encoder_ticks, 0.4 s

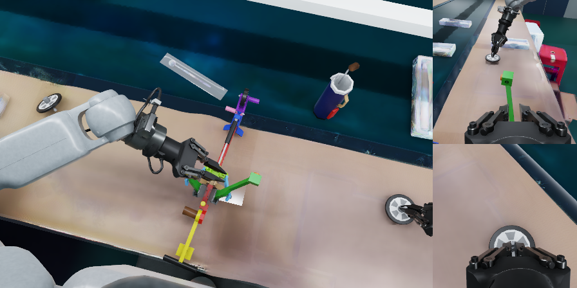R joints 0 1 -69 78 44 2 -49, 384 -491 37, 27 42 -87, 84 -54 0, 8. L joints 25 -32 24 -115 -40 28 50, 314 3 215, -9 -85 -52, -99 2 15, 20. Camera 136 -28 1060, 28 7 -96, 24 -97 0
2046,2056,1263,2940,2551,2076,1496,8,2328,1688,2319,739,1590,2362,2620,20

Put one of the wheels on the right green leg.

2079,2004,1298,2992,2549,2044,1434,0,2541,1967,2295,604,1620,1972,2440,31
